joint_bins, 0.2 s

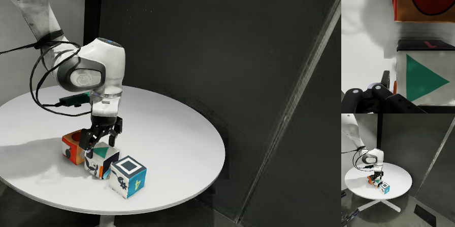R joints 21 31 -23 -126 25 153 71, 548 -36 75, 0 0 -100, 100 -1 0, 84. Camera 97 -468 534, 82 40 -42, 51 -83 20

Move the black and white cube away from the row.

127 128 129 127 129 129 128 255
